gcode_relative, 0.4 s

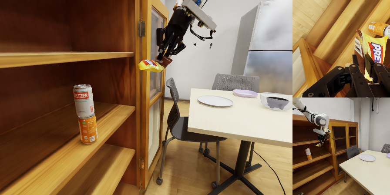R 608 157 362, 5 44 -89, -11 89 44, 17. Camera 100 398 385, 90 -31 -30, -33 -94 0

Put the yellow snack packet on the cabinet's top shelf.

G91 G1 X-19.5 Y77.5 Z49.6 A4.5 B-0.8 C-7.5 S16.7
